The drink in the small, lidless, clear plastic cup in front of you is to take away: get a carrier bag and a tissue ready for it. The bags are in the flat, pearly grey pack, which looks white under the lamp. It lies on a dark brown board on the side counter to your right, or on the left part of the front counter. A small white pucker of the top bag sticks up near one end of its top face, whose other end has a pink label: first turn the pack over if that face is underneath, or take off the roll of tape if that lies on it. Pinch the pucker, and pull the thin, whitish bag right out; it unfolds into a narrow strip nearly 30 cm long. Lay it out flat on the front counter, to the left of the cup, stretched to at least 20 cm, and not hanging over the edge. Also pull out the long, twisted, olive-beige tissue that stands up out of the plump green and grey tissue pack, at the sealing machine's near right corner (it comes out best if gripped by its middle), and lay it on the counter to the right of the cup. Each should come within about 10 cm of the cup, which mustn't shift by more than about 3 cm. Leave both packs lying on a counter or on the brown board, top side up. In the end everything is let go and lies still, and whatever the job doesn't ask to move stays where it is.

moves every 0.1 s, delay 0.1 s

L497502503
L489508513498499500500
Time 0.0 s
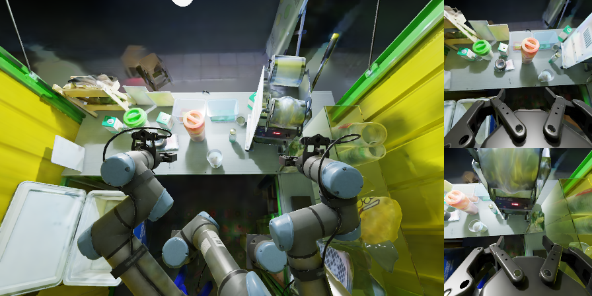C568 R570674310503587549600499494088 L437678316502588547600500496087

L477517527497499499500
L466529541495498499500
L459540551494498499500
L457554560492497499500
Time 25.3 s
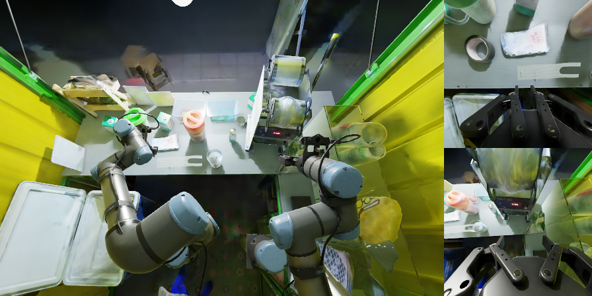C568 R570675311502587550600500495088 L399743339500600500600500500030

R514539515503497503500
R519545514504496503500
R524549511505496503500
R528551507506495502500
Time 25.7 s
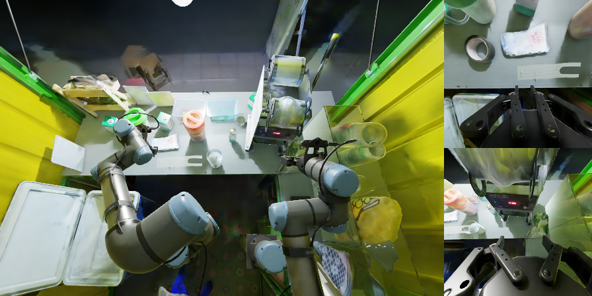C568 R576690316497584554600504500088 L399743339500600500600500500030

R530550501507495501500
R531548495508495500500
R530545489509495499500
R527540484509496499500
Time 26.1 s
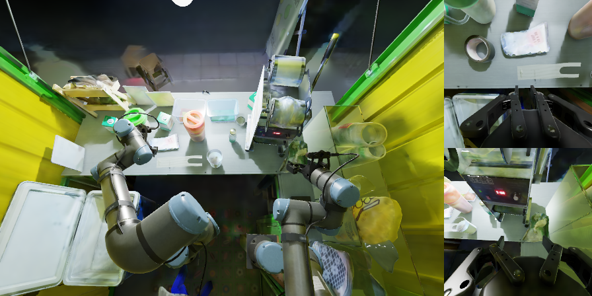C568 R587708316493579561600505506088 L399743339500600500600500500030

R522534481509496498500
R517527482507497498500
R513520485506497498500
R508512490503499499500
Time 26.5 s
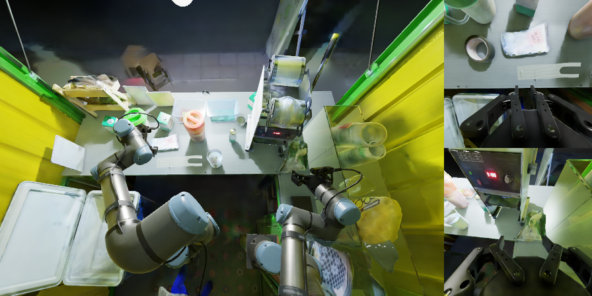C568 R595720309491572569599501512088 L399743339500600500600500500030

R503505495
hold
hold
hold
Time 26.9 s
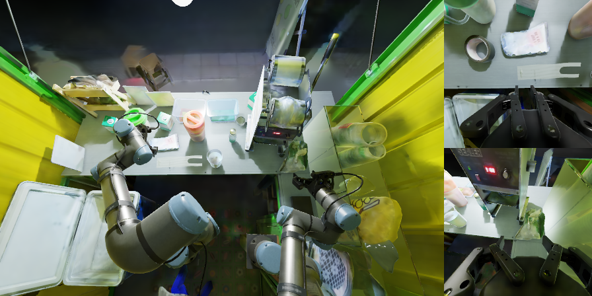C568 R596722307491571570599500512088 L399743339500600500600500500030

hold
R500501502
R502503507502499500500
R504506514503499501500
R506509519505498501500
R507513523505498502500
R509515525507498502500
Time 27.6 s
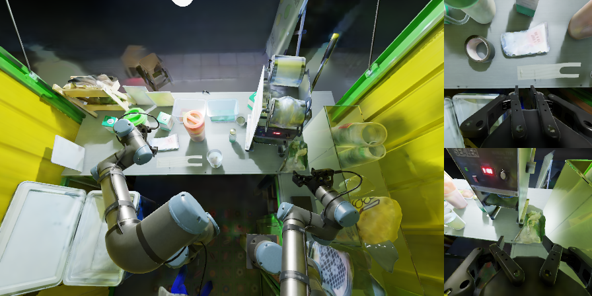C568 R598725314489567574599501514088 L399743339500600500600500500030

R510520525507498502500
R510521523508498501500
R509524519508497501500
R508525515508497501500
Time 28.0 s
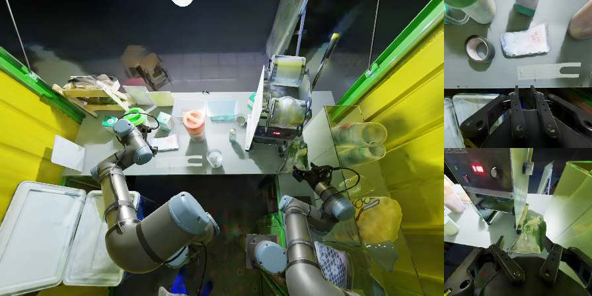C568 R601731322486560579599501517088 L399743339500600500600500500030

R507525511507497501500
R506523507506498501500
R505519504505498501500
R503515502504499500500
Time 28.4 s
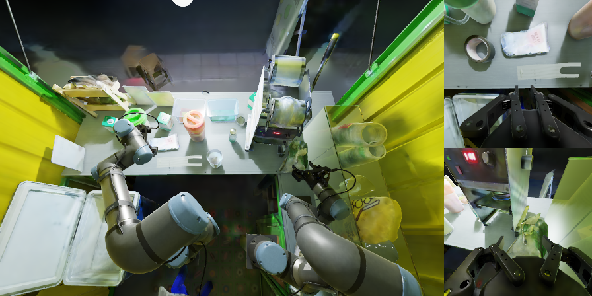C568 R604741325482552584598501520088 L399743339500600500600500500030

R502509501
R501504500
hold
hold
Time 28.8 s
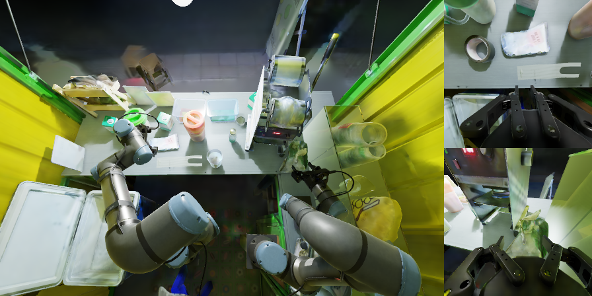C568 R604743326482551584598500521088 L399743339500600500600500500030

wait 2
R499503506501500500481
R498506511501500500481
R496509514500500500482
R496508514
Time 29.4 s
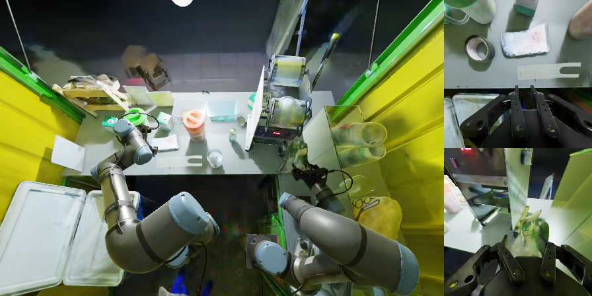C568 R604745328482550585598500521071 L399743339500600500600500500030

R497506510
R498506511500500500481
R497507511500500500481
R496508514500500500482
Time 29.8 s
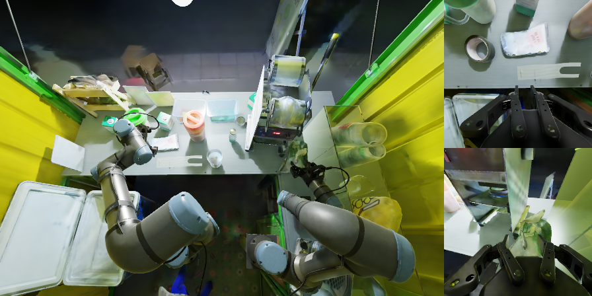C568 R603747332482550585598500521062 L399743339500600500600500500030

R496507513
R498505511
R499503506500500500460
R500501502500500500460
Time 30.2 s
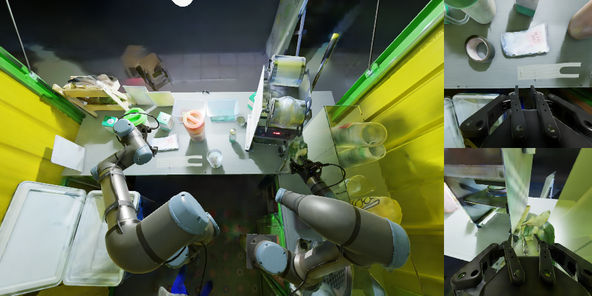C568 R602749336482550585598500520051 L399743339500600500600500500030

R499500500500500500460
R499500500500500500466
R499500500500500500481
R500500500500500501490
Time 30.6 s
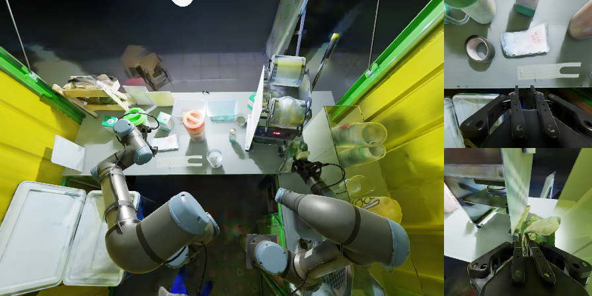C568 R602749337482550585598500520009 L399743339500600500600500500030

R500501500500500501492
R500501500500500500493
R500501500500500500493
hold
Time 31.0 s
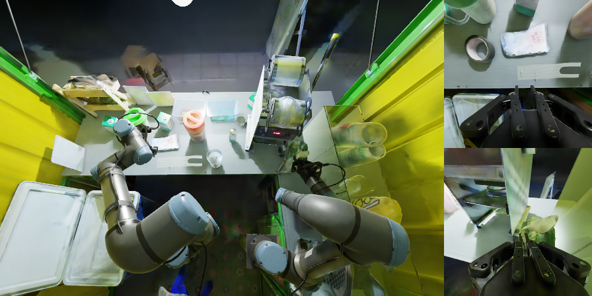C568 R602750337482550585598500520008 L399743339500600500600500500030

hold
hold
hold
R500494500
R500488500
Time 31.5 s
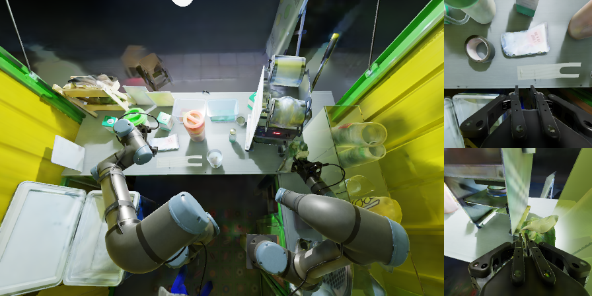C568 R602750337482550585598500521008 L399743339500600500600500500030

R500482500
R500481501
R501481501
R501482501
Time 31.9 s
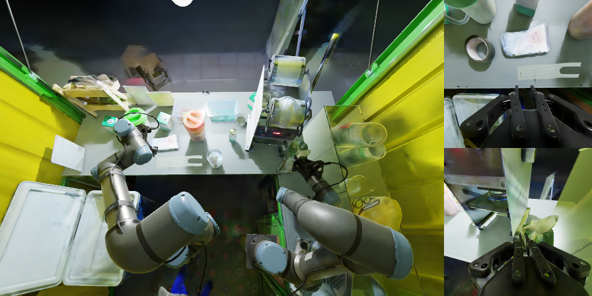C568 R602744336482550584598501521008 L399743339500600500600500500030

R500482500
R500485500
R500490500
R500496501
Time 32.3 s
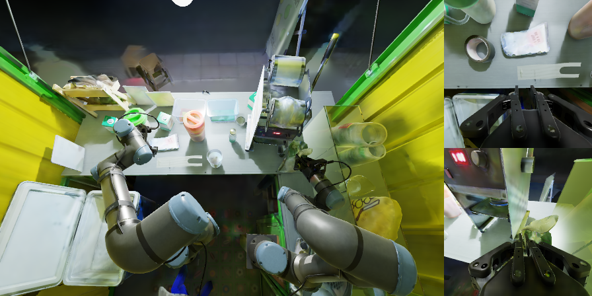C568 R602739336482550584598501521008 L399743339500600500600500500030

R500497501
R500498501
R500498500
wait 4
R495501502
R482503505497498502493
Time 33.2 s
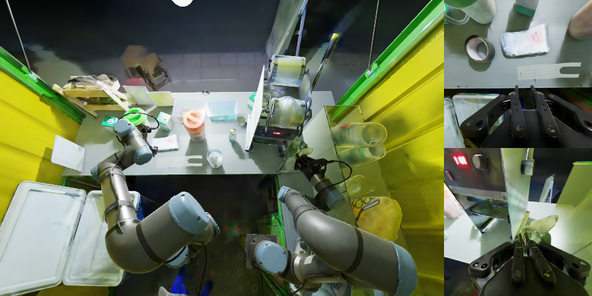C568 R602738337482550585598500521008 L399743339500600500600500500030

R463507509494497505493
R444510511490496507493
R428514511488496507493
R417516507487496507493
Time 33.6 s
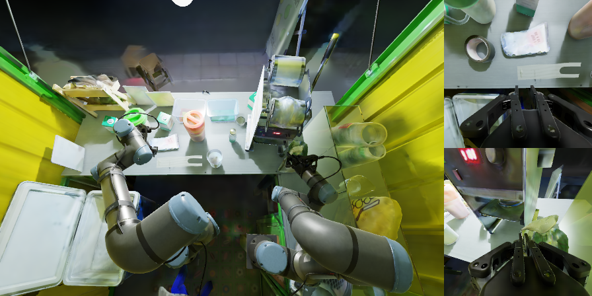C568 R587741340476556579597508524008 L399743339500600500600500500030

R410518500486496506493
R408518492485496505493
R410517485485495503493
R417517479486496502493
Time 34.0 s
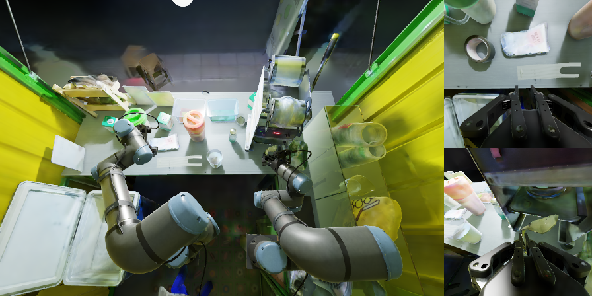C568 R554747340467567567594520526008 L399743339500600500600500500030

R426516475488496500493
R436514474490497499493
R449511475492497498493
R463509480494499499493
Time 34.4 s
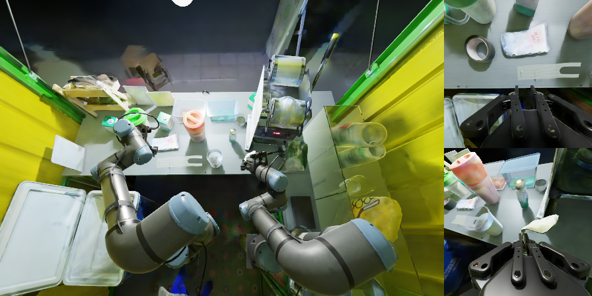C568 R527753332464576555593525528008 L399743339500600500600500500030

R478505487497499499493
R491503494
R498501498
hold
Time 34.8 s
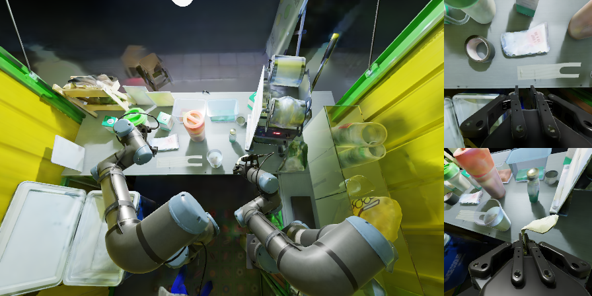C568 R519754328464578551593525528008 L399743339500600500600500500030

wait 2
R498503502498499499493
R492511507495495497493
R486520515490489495493
R482528521487485494493
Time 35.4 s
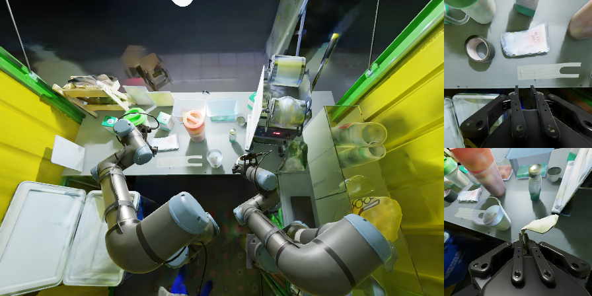C568 R518757329464581546592524531007 L399743339500600500600500500030

R482531523484483495493
R483531523484483497493
R486528521485484500493
R490522517488487501493
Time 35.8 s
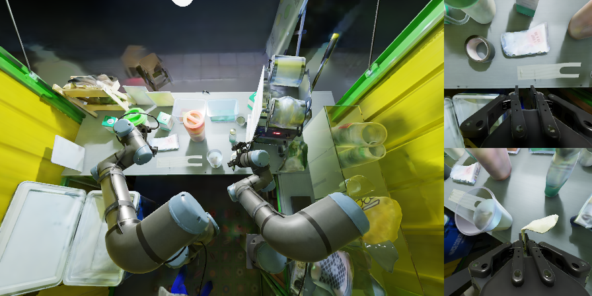C568 R511768337461589521585527545007 L399743339500600500600500500030

R494514510492492501493
R498506505496496501493
hold
hold
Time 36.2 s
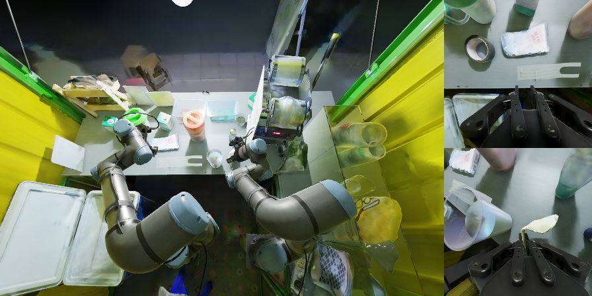C568 R509773341458590509580533550007 L399743339500600500600500500030

hold
hold
R500499500500500500528
R500498500500500500528
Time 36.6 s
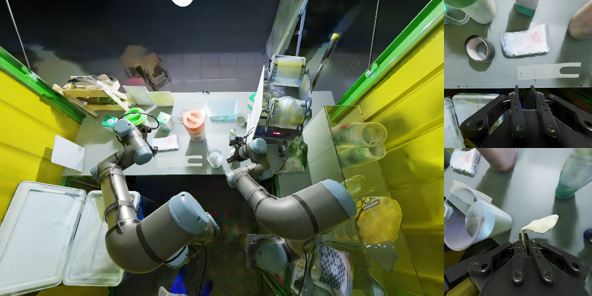C568 R509773341458590509580533550007 L399743339500600500600500500030

R500498500500500500528
R500498500500500500517
R500499500500500500505
hold
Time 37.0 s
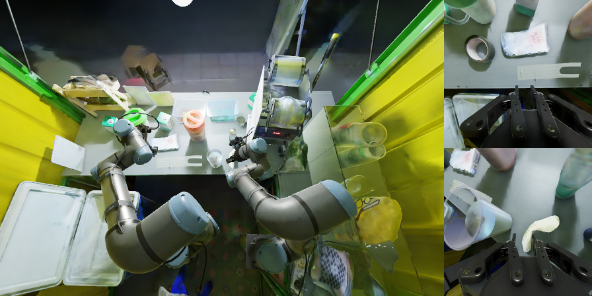C568 R509772341458590508580533550035 L399743339500600500600500500030

hold
R500492499502501499500
R500473495504504498500
R501452488508507498500
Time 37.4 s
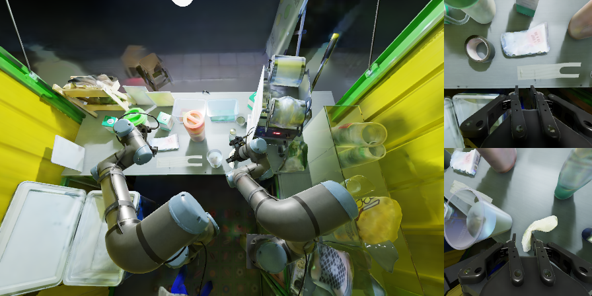C568 R509770341458590510581531550035 L399743339500600500600500500030

R504438481510509498500
R506437478511510499500
R507446479509510500500
R506465484506507500500
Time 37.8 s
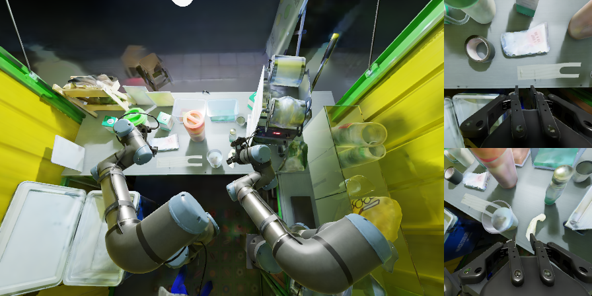C568 R511749335462589526587524544035 L399743339500600500600500500030

R503485492503503500500
R501497497
hold
R500502499
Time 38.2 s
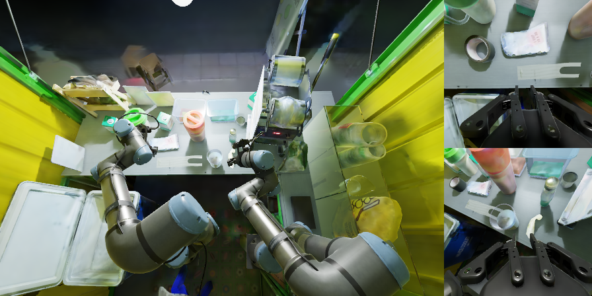C568 R512742332464588532589522541035 L399743339500600500600500500030

R500502499
R500502499
hold
hold
hold
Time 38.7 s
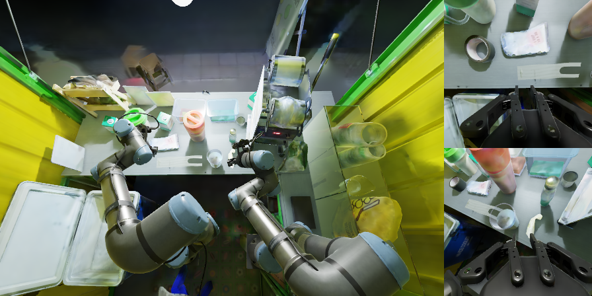C568 R512742332464588531589522541035 L399743339500600500600500500030

hold
hold
hold
hold
